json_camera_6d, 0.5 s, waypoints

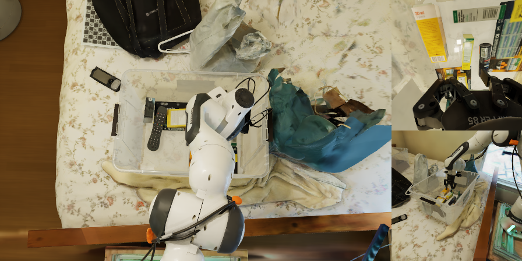R 58 -33 1366, -27 20 94, -15 96 -24, 56. Camera 1423, 0 -24 -97
{"arm": {"position": [0.058, -0.033, 1.366], "rotation": [0.951, 0.204, 0.231, -0.147, 0.959, -0.241], "gripper": 0.056}}

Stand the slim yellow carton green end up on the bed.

{"arm": {"position": [0.067, -0.018, 1.445], "rotation": [0.950, 0.225, 0.216, -0.173, 0.957, -0.233], "gripper": 0.055}}
